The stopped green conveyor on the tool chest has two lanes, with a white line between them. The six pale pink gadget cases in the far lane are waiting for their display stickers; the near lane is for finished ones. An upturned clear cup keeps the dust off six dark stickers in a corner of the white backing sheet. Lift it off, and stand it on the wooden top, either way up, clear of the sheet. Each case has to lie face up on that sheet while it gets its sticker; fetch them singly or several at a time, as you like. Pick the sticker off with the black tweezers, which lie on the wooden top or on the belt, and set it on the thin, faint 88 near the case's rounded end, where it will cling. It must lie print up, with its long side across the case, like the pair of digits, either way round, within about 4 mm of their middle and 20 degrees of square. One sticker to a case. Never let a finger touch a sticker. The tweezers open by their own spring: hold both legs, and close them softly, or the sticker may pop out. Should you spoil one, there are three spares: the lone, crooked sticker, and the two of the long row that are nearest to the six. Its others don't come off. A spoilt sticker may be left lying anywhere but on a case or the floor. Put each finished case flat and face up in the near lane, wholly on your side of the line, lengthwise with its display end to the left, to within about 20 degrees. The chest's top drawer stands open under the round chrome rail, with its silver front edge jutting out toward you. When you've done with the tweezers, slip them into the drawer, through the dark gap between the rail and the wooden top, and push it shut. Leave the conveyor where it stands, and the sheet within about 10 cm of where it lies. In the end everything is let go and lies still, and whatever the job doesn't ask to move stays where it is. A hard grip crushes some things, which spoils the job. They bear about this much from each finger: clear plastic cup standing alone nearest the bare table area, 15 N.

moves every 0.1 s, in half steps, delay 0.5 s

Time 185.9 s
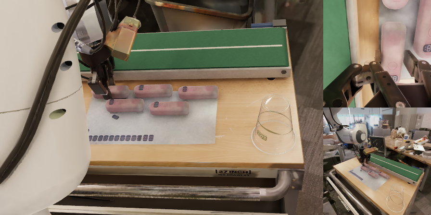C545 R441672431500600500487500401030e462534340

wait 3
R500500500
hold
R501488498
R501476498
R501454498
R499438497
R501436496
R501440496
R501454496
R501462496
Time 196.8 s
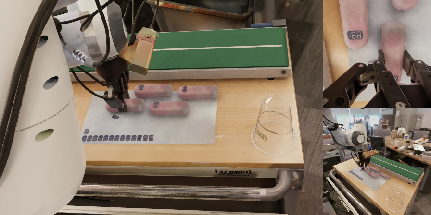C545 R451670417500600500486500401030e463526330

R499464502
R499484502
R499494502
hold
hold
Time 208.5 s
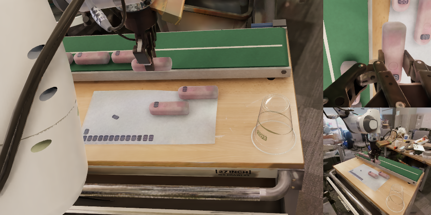C545 R473653434500600500486500401030e468527331

R519510532
R514516522
R507520512
R506522509
R507518512
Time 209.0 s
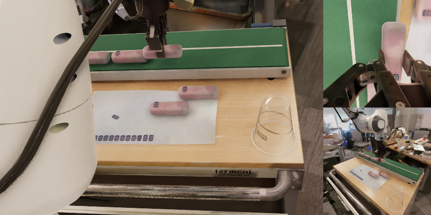C545 R478654444500600500486500401030e471533338

R503514509
R501514506
R502518504
R502518504
R502514504
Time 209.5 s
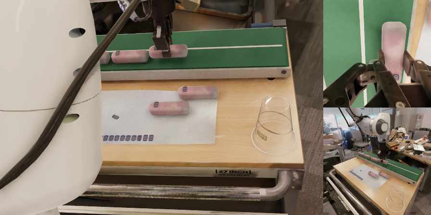C545 R481658447500600500486500401030e473537342

R502506504500502500514
R503502502500502500511
R503502502500500500511
R502504501500500500506
hold
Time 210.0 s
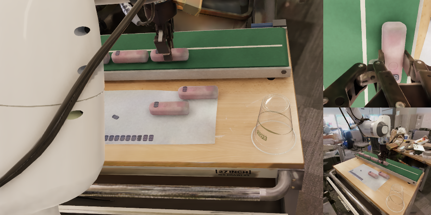C545 R481661447500600500486499401030e473538343

hold
hold
hold
hold
R498486499
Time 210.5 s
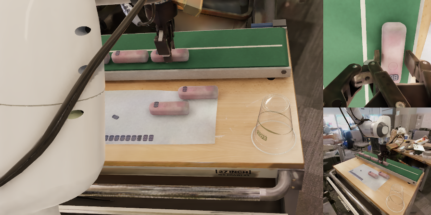C545 R481661447499600500485499401041e473538343

R498472499
R498462484
R497462472
R496476452
R495488439
R495496432
R494498429
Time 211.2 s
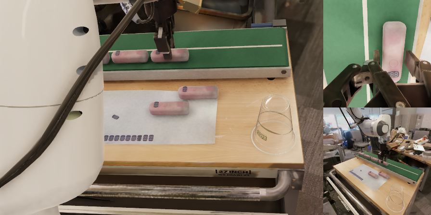C545 R481656446500600500485500401041e472535340

R494498429
R494498429501498498500
R493504435
R494508443
R498508463
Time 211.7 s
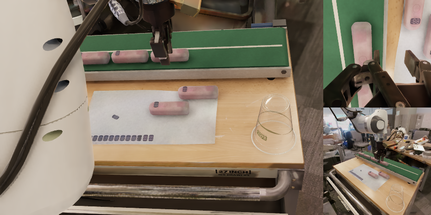C545 R480654433500600499485499401041e470528332

R500510471
R498512474
R498516474
R499512480
R500506486
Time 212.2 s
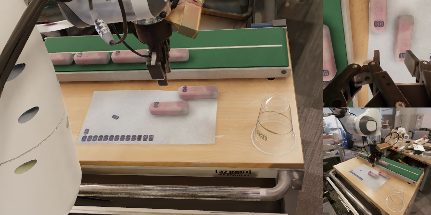C545 R479655418500600500486500401041e468522322

R499504487
R501508488
R501510488
R501512488
R501508491
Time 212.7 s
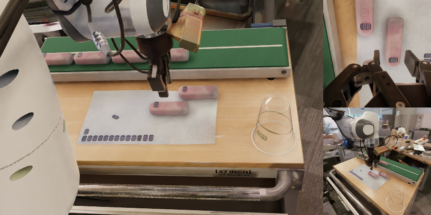C545 R478658413500600500486500401041e467521321

R502506494
hold
hold
hold
R501510498
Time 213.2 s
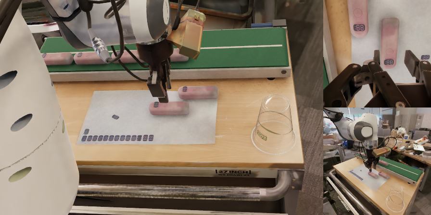C545 R478660411500600500486500401041e467521321

R501518498
R500532500
R503538499
R502538501
R502532501
R499520502
R500512500
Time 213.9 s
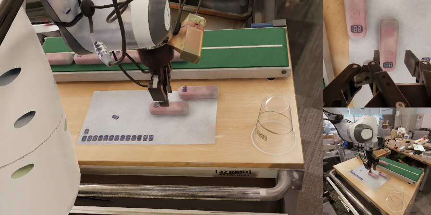C545 R478665411500600500486500401041e468523323

R500504500500500500460
R500502500500500500460
R499500502500500500461
R500500500500500500470
R500500500500500500470
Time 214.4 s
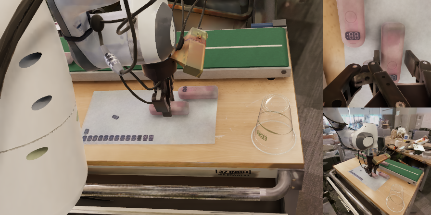C545 R478672411500600500486500401040e470525327

R500500500500500500470
hold
hold
hold
hold
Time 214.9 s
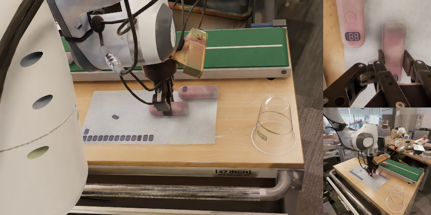C545 R479671411500600500486500401030e469524326

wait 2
R500488500
R500476500
R498454499
R498442496
R498438496
R501442496
R499456497
R499466497
R499484497
R499494497
hold
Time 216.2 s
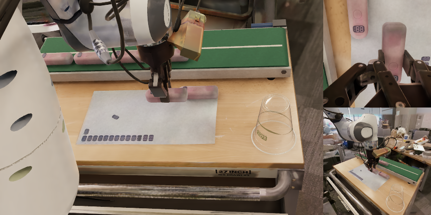C545 R479657411500600500486500401030e467521319

hold
hold
hold
hold
hold
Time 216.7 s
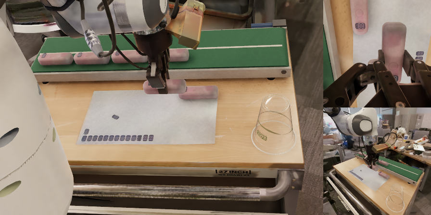C545 R478654411500600500486500401030e466519316

hold
R509498508
R517500518
R530500534
R538504544
R543502550
R543502550
R542500549
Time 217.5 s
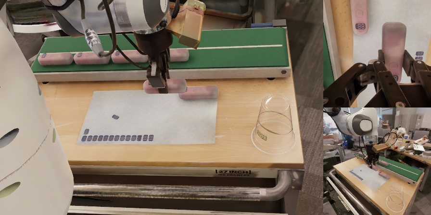C545 R480653412500600500486500401030e467520318

R542502549
R543502550
R543502550
R543502550
R543500550
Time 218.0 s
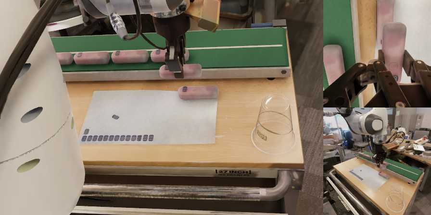C545 R490653424500600500486500401030e471524325

R526502529
R522506524
R524510526
R524510528
R517520518
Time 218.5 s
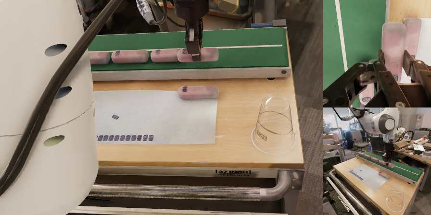C545 R502653437500600500486500401030e476531334

R508520510
R508522510
R509520511
R507516507
R504514505
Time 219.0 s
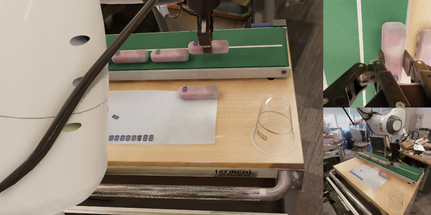C545 R506655442499600500486500401030e479536339

R502516501
R502520501
R503516502
R503508502499500497514
R503502502499500497511
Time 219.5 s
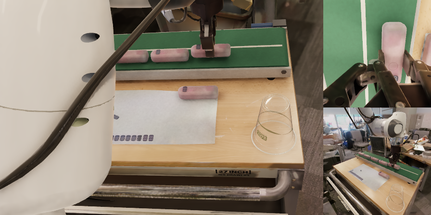C545 R507659443499600500486500401030e480538341

R503502502498502499511
R503502502500502500506
R501504503
R499504502
hold
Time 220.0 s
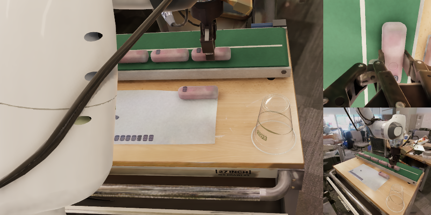C545 R507661443500600500486500401038e480539342

hold
hold
hold
hold
R500486500
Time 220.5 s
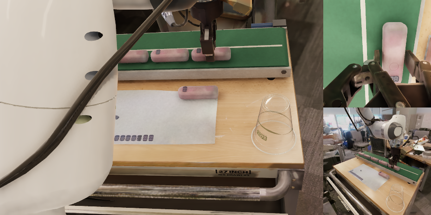C545 R507661444500600500485500401041e480539342

R499472497
R492460483
R486462471
R476478453
R473490443
R472502438
R475506445
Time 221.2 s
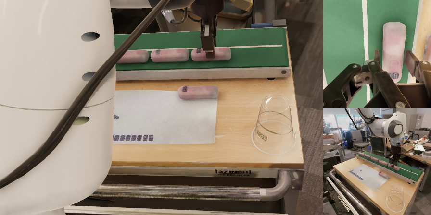C545 R506656442500600500485500401041e479536339

R484506463500498500500
R488512475
R490514479
R489516476
R492510480
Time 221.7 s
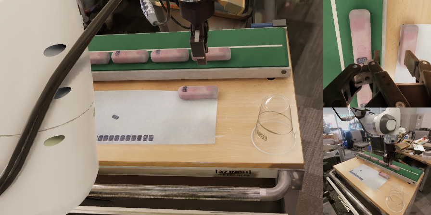C545 R500654430500600500485500401041e476529332

R494506487
R497508491
R496510492
R497510491
R495510489
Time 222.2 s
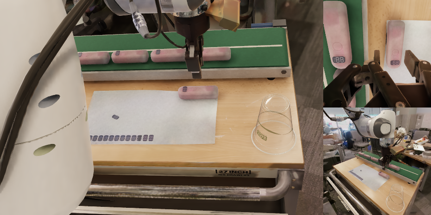C545 R497658424500600499486499401041e474527329

R497510491
R498504496
hold
hold
hold
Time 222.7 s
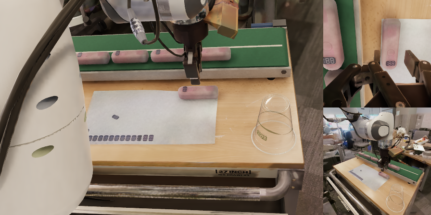C545 R496660422499600499486499401041e474527328

hold
hold
hold
hold
R499510497
R499520497
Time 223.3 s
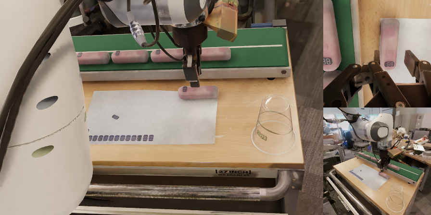C545 R496661422500600500486500401041e474527329

R500534500
R501540503
R503540502
R503534502
R502524504
R501516503
R501506503501500498460
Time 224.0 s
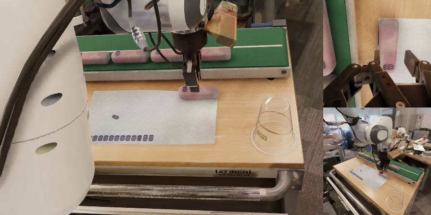C545 R496666421500600499486499401041e475528330

R501504503501500498460
R501504503500500500462
R502502501500500500470
R502502501500500500470
R502502501500500500470
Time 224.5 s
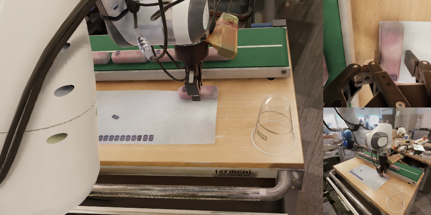C545 R496671421500600500486500401038e476530333

hold
hold
hold
hold
hold
hold
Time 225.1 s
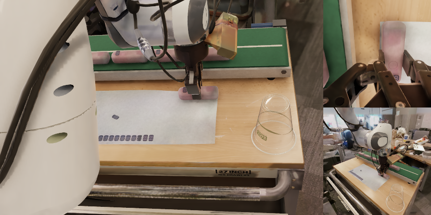C545 R496671421500600500486500401030e476530332

R500490500
R500478500
R500454500
R499438497
R496434495
R496440495
R498452496
R499460497
R498480496
R498492496
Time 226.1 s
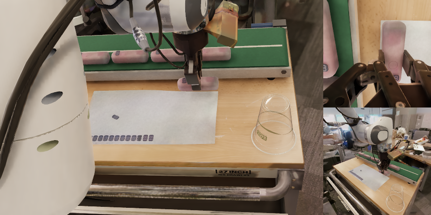C545 R496661422500600500486500401030e474527329

R498496496
R499494497
R499494497
R499496497
hold
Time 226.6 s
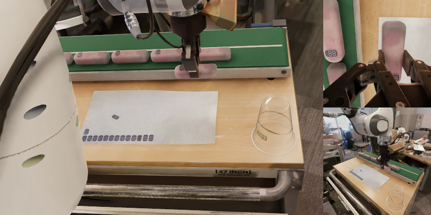C545 R496654422500600500486500401030e472524325

hold
hold
hold
hold
hold
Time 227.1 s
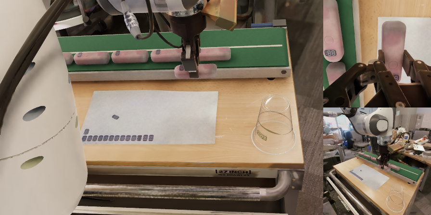C545 R496654421500600500486500401030e473524325

R513498506
R526498512
R547500524
R555504532
R560504536
R562500534
R562500534
R563502535
R563502535
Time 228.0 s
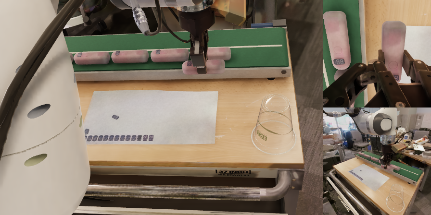C545 R504653425500600500486500401030e475526327

R563502535
R557504531
R547508527
R531508518
R520514513
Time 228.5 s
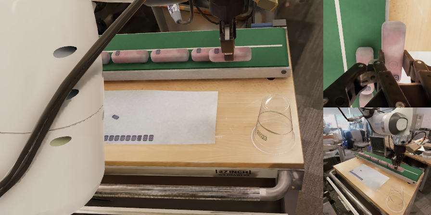C545 R520653433500600500486500401030e482533334

R513522509
R513524509
R513518509
R508514506
R505516503
